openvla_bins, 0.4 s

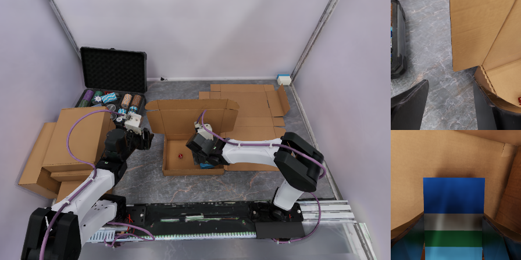R 42 113 909, -10 -8 99, 97 -21 9, 63. L -208 12 863, 32 -58 74, 94 28 -19, 55. Camera 866, 1 -54 -84

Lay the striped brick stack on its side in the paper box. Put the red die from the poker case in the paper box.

127 132 136 129 128 129 158 128 128 131 126 128 127 165
